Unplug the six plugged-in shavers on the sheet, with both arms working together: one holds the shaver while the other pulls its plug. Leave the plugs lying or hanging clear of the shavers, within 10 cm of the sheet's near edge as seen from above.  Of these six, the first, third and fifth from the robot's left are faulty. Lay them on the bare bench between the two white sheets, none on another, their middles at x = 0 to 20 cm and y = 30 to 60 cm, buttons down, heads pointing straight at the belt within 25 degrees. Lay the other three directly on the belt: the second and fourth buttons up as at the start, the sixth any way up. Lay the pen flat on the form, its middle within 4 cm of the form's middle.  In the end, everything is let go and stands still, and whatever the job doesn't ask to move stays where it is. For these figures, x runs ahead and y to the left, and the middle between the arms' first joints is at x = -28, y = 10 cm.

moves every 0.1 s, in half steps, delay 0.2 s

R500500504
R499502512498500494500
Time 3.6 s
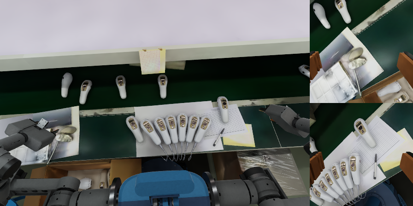C563 R623686324493582557576542450068 L377688313501583556584530455068

R497502524497500486500
R492504538495500482500
R483510551495498478500
R473514563496494472500
R460522572496492470500
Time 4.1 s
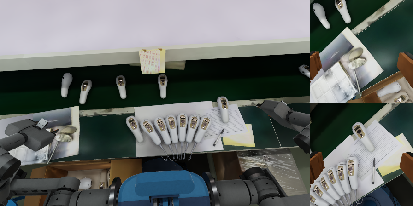C563 R620687332502583555580532450068 L377688313501583556584530455068

R444534579496488468500
R427546582494482468500
R407560583494476468500
R386576578496470470500
R364592567495466474500
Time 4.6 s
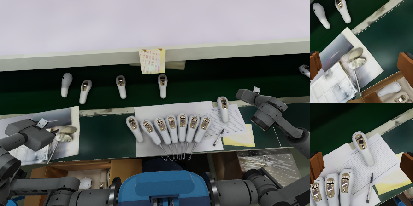C563 R603697354518583554592506461068 L377688313501583556584530455068

R347606550495462478500
R330618527495458482500
R320624502495454486500
R313624478494454492500
R310618454494456498500
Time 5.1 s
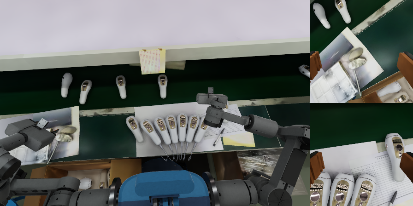C563 R561726366512581557599487497068 L377688313501583556584530455068

R312610430494456502500
R325596412492458506500
R339576403492462508500
R357558400493466510500
R379542405495472510500
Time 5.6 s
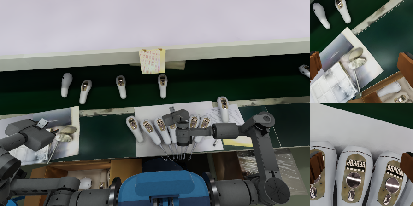C563 R513753348488585552593492536068 L377688313501583556584530455068

R404528419495478510500
R433516438496484508500
R464508462498492504500
R487502485
hold
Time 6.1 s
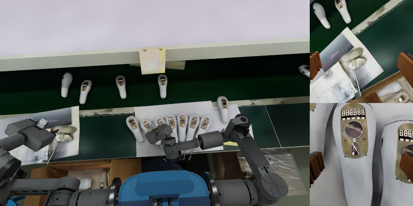C563 R490760330472585545585501552068 L377688313501583556584530455068

hold
hold
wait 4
R502510498500500500492 L500504508501512510462
R504522494500498500492 L499506516501524520462
R504526494 L499508518501526520488
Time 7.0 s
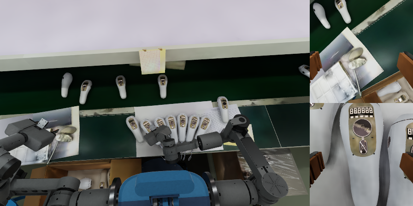C563 R490760329472585545585501552063 L377688313500583556581533451043

R504524496 L501508518501528520500
R502522494 L501508518501528520500
R502522494 L499508520501526520500
R502520496 L499508518501524522500
R504518496502498498500 L499508516501524520500
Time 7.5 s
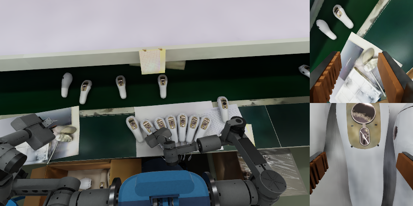C563 R490767328472585545585501553061 L376690318499582557556548433032

R504516496 L499506516501524518500
R502514496 L499506514501522518500
R500512498 L499506514501520516500
R500514498 L499506512501518514500
R500512500 L501506512501518514500
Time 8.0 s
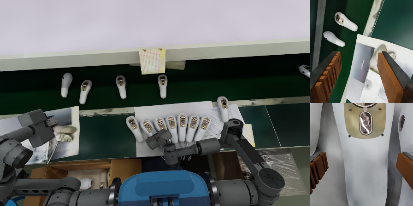C563 R491771327472585545584500554061 L376692323497581559530557423032

R500510502 L501506512499518514500
R498510504 L499504510499516514500
R498508502 L500502506501510510500
R498506502 L500504506502510508500
R498506504 L500504508499512510500
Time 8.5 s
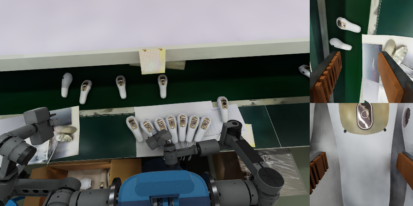C563 R491774327472585545585499553061 L376693325496580560511560421032

R498506504 L500504508499510510500
R498506502 L500504506500510508500
R498506502 L500504506500508506500
L500502504500504504500
R500504500 L500500502500506504500
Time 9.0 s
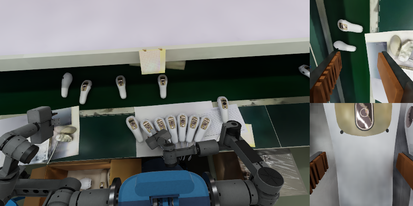C563 R491775328472585545585499553061 L376694327495580560498560420032

R498504502 L500502504502508506500
R498504502 L500502504502506506500
R498504502 L500502504500506506500
R500504502 L502502504500506506500
R500504502 L502502504500506504500
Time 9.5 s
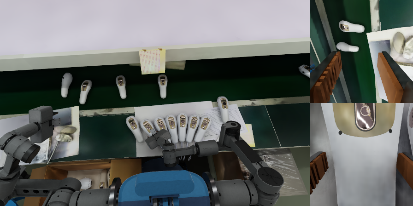C563 R490776329472585545585499553061 L376695328495579560490560420032

R498504502 L500502504500508506500
L500502504500506504500
R498502502 L500502504500504504500
R498504502 L500502504500506506500
R498504502 L500502504500506506500
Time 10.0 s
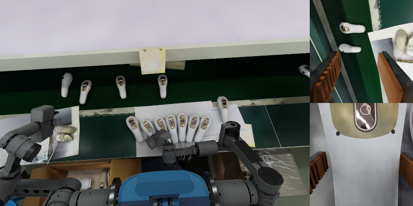C563 R490777329472585545585499553061 L376695329494579561483559421032

L500502504500506504500
hold
hold
hold
hold
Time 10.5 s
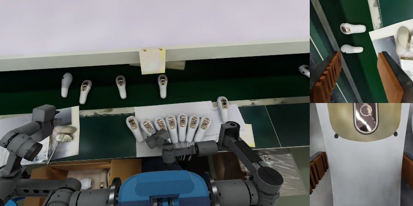C563 R490778330472585545585499553061 L376696330494579561477558422032

R500500500500500500460
R500500500500500500460
R500500500500500500460
R500500500500500500460
R500500500500500500460
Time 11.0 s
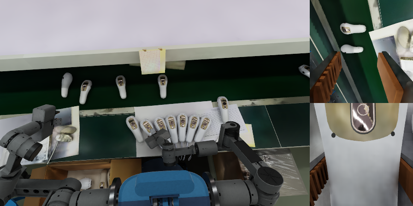C563 R490778330472585545585499553050 L376696330494579561477558422032

R500488500
R500476500
R500472502
R500472502
R500472500
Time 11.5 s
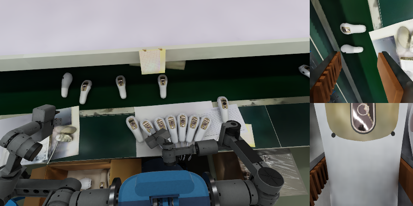C563 R490774329472585545585499553050 L376696330494579561477558422032

R500472500
R500472502
R500478502
R502478502
R502474502
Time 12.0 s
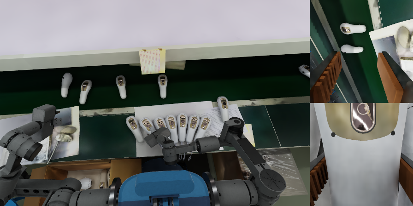C563 R490767329472585545585499553050 L376696330494579561477558422032

R500472502
R500474500
R500486500
R500496502
hold
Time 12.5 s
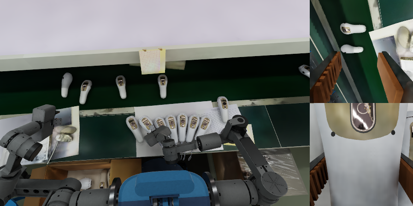C563 R490761329472585545584500554050 L376696330494579561477558422032

hold
R510500505498508500490
R535496514496528500490
R561488521494546498490
R573484522494552498490
R567482520498548498490
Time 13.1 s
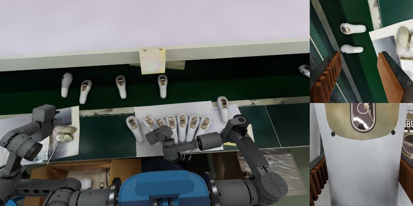C563 R497760331482587546594501535050 L376696330494579561477558422032

R543486512500532498490
R516494505500510500490
hold
hold
hold
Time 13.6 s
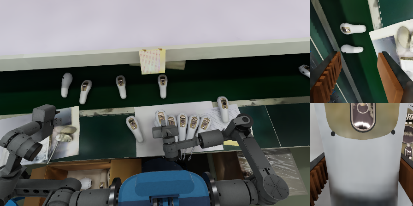C563 R507758334494587548599500511050 L376696330494579561477558422032

hold
R510502503500508500490
R536508508502528500490
R561512511502546498490
R573514512504554498490
R568510510506548498490
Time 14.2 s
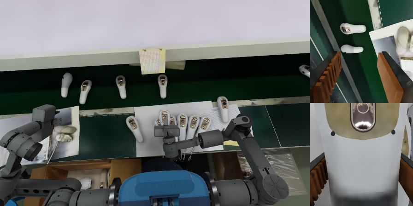C563 R514759336505587549600500491050 L376696330494579561477558422032

R544508502504530500490
R518504499502512500490
R504502500
hold
hold
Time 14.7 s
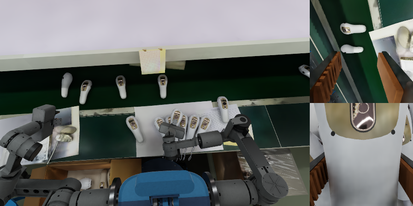C563 R524760337517585550594500467050 L376696330494579561477558422032

hold
L504502504500502502500
L511508519502506506500
L524518537501512510500
L539532554499518514500
L556546567501526516500
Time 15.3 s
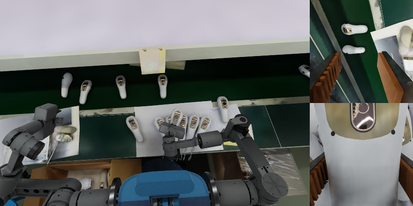C563 R524760338517585550594500467050 L379698334494579562471558424032

L576560574501534518500
L598578573499540518500
L623596567501546516500
L649612554501554512500
L671622531500560508500
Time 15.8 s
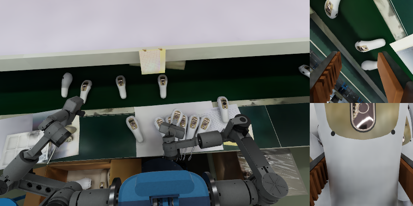C563 R524760338517585550594500467050 L402716354502577564439551440032

L692630502500564502500
L704628473500566494500
L708614441501564486500
L707596411501560480500
L698576391501556476500
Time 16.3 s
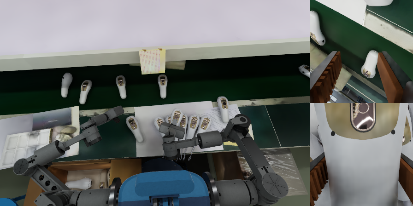C563 R524760338517585550594500467050 L454749353539575553416553487032

L681554378501552474500
L659526376502544472500
L632506385500536472500
L603494403499528474500
L570490428499518480500
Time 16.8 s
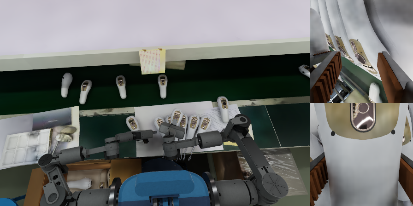C563 R524760338517585550594500467050 L500761322575560527434572524032

L538494458501510490500
L515498485
hold
hold
hold
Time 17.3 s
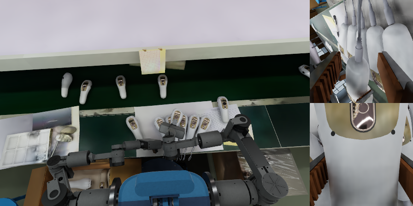C563 R524760338517585550594500467050 L510759312583553520444577529032

hold
L517510511500502498500
L553528525504506498500
L561530521504506500500
L532512506
L508500500
hold
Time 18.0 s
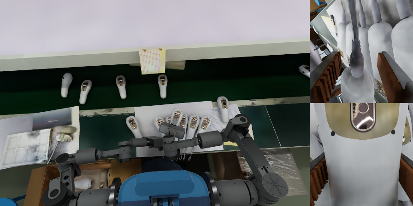C563 R524760338517585550594500467050 L519764316583552519445577533032

hold
hold
L500500500500500500469
L500500500500500500469
L500500500500500500492
L500500500500500500492
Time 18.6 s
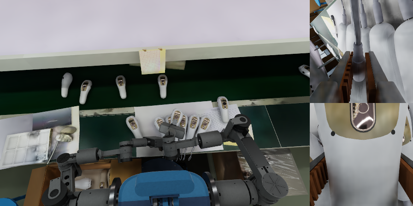C563 R524760338517585550594500467050 L519764316583552519445577533009

L500500500500500500492
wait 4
L495504486
L488508463
L486508461
R504498504 L493504480
L498502496
hold
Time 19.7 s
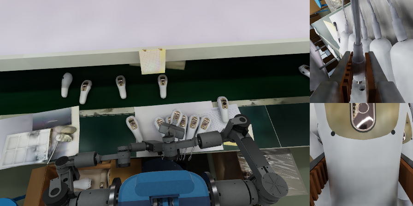C563 R524761337517585549594500467050 L518765310584552518445577533009

hold
hold
L486518501501500510492
L448554501500500532492
L416576499499500548492
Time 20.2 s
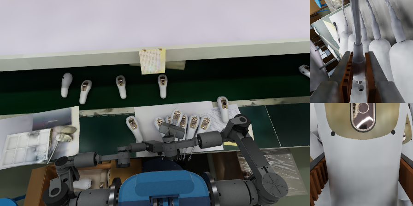C563 R524761337517585549594500467050 L516767309582554519443575533009

L428558498500502538492
L470522498499502516492
L494502500
hold
hold
